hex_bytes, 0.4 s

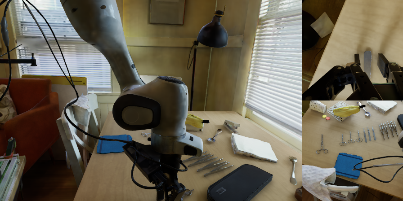R 50 414 432, 0 100 -2, -52 2 86, 30. Camera 432, 1 27 96, 100 -3 0

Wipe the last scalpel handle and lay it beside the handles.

8017FC82E800800800A35
